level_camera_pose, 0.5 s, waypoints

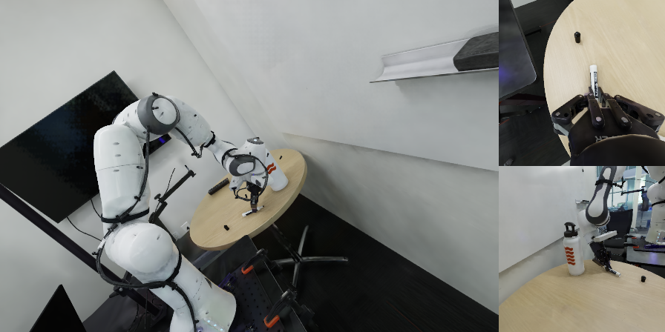R -352 581 926, -55 84 6, 11 1 99, 16. Camera 598, -24 37 90, 84 55 0
R412645482445584506511501599016

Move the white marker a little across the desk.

R412644481445584506511501599000
